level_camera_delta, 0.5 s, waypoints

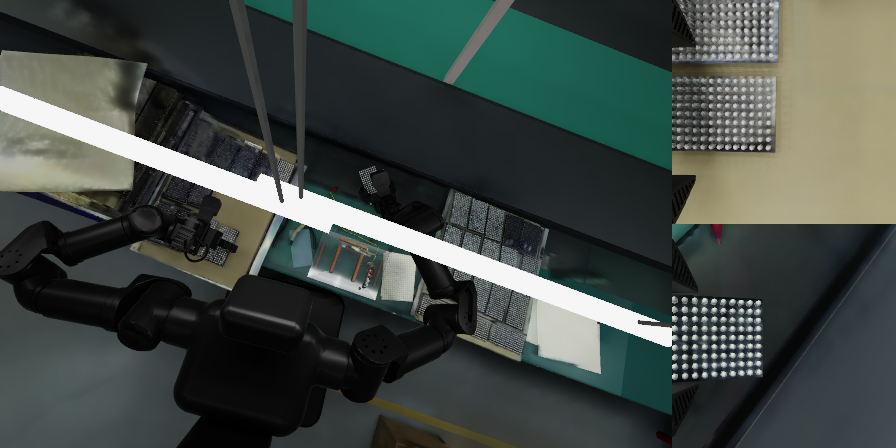R 251 1079 368, -9 79 61, 93 -15 34, 67. L -282 1095 151, 1 100 0, 93 0 -37, 92. Camera 1177, 10 97 20, 99 -11 0

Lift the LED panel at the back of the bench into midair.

R349445456516479490484 L500500500500500500501
